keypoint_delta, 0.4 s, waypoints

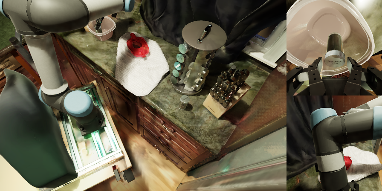R -294 733 938, -47 88 0, 0 0 -100, 52. Camera 834, 0 87 49, 100 0 0

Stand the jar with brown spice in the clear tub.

R511437480508500509493500518
